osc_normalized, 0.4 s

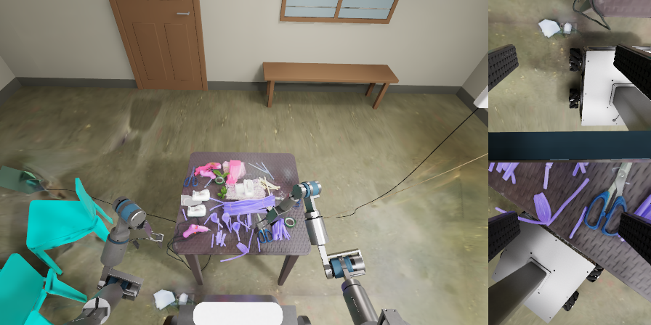R 524 -116 147, 3 32 -95, 52 -81 -26, 93. L 412 396 181, 0 -2 -100, 1 -100 2, 93. Camera -52 4 1290, 66 -2 -75, 0 -100 2

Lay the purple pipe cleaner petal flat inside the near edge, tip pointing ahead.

[-0.072, 0.454, -0.379, -0.246, 0.032, 0.160, -0.99, 0.000, 0.000, 0.000, 0.000, 0.000, 0.000, -1.00]
